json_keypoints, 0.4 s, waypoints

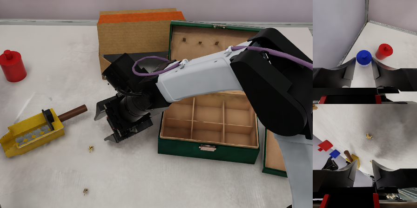R 279 118 41, 37 40 -84, -68 -50 -53, 49. L 411 472 101, 89 37 -26, 39 -92 2, 49. Camera -246 -5 699, 67 0 -74, 1 -100 1
{"right": {"points": [235.3, 69.8, 141.7, 302.8, 134.9, 59.1, 255.4, 100.3, 22.3]}, "left": {"points": [303.9, 427.9, 132.6, 424.4, 439.9, 101.9, 397.6, 503.9, 100.3]}}

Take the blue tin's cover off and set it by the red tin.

{"right": {"points": [245.6, 97.2, 152.9, 317.6, 175.3, 87.0, 273.0, 146.0, 41.1]}, "left": {"points": [304.5, 429.0, 137.7, 425.6, 440.9, 109.2, 399.4, 505.1, 108.9]}}
